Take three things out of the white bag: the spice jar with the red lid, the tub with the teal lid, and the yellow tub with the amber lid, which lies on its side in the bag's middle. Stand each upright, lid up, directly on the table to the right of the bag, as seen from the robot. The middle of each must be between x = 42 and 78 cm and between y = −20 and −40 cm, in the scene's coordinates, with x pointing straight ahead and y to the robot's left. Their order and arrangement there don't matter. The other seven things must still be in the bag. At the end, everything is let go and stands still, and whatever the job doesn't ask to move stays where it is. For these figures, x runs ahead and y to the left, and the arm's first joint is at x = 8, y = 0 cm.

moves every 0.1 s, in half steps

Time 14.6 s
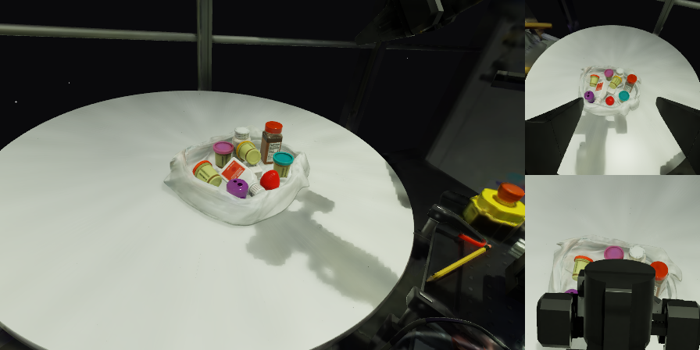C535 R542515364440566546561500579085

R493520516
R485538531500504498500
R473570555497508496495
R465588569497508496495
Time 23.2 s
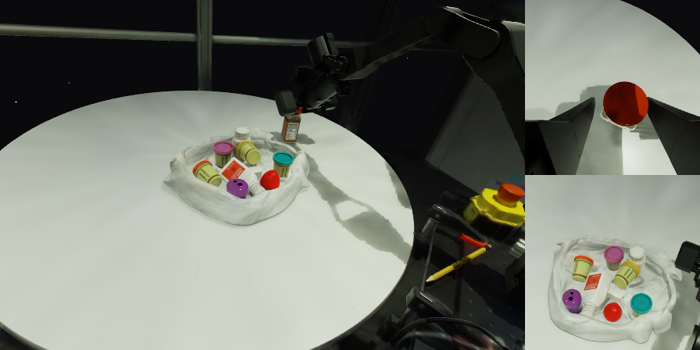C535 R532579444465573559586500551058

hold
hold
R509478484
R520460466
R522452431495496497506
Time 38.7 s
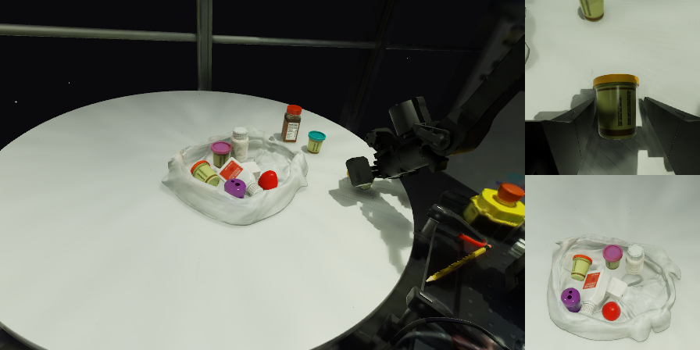C535 R576597396476578558592500538056

R502498498461500485500
R503498495450502478500
R503498493443500475500
R505500493443500475500
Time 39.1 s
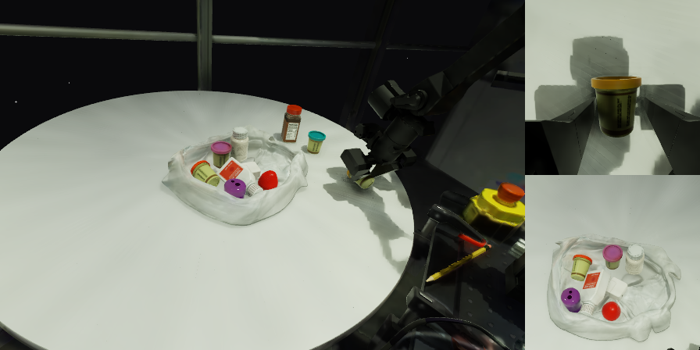C535 R577597395490597524593500538056

R505498495443500475500
R507498493443500475500
R505498493445500477500
R503496495450500478500
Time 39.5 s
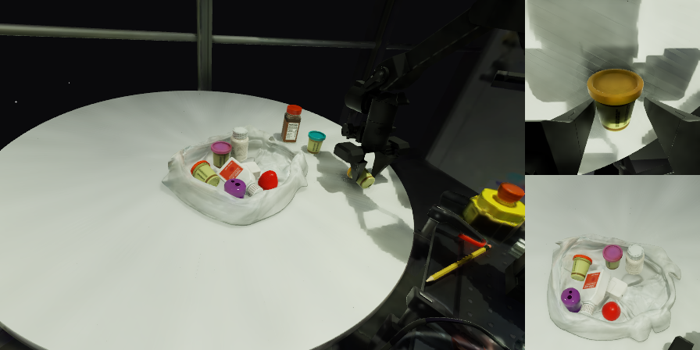C535 R578597394507599486592499538056

R503498495465502484500
R503498495476502490500
R502500500489500496460
R500502502498500498460
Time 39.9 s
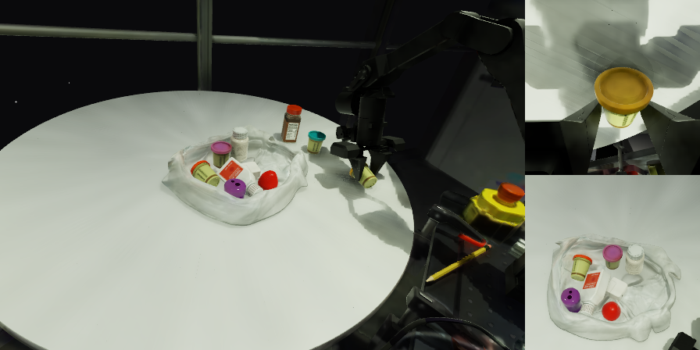C535 R578597393513595471592499538041

R502500498500500500460
R498500500500500500461
R500502500500500500461
R500500500500500500461
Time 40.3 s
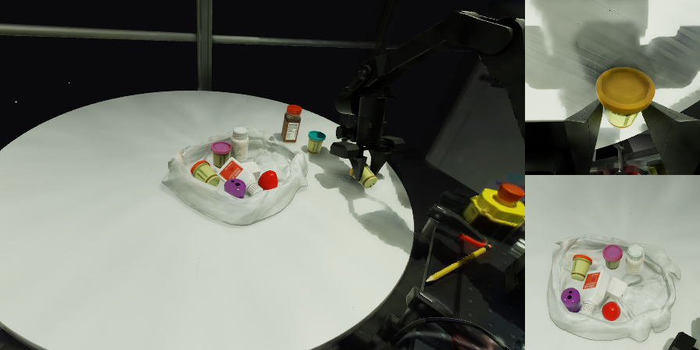C535 R578597393512595471592499538039

hold
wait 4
R500482500513500504490
R499462504526500510490
R496462515542502517490
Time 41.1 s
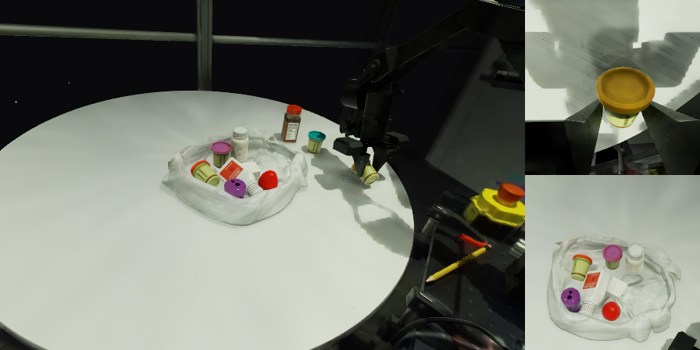C535 R578593393508598482593499538039

R491466528550502522490
R490482534555502523490
R489492541557500523490
R488496539557500523490
